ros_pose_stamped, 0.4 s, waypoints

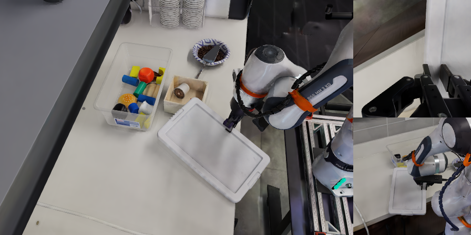R 358 -47 57, 14 -3 -99, 50 86 5, 20. Camera 434 612 972, 9 -59 -80, -99 -16 0
pose: {position: {x: 0.3579, y: -0.0475, z: 0.0568}, orientation: {x: 0.263, y: 0.962, z: 0.004, w: 0.072}}
gripper: {position: 0.0200}

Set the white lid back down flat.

pose: {position: {x: 0.3547, y: -0.0481, z: 0.0561}, orientation: {x: 0.264, y: 0.962, z: 0.003, w: 0.070}}
gripper: {position: 0.0000}
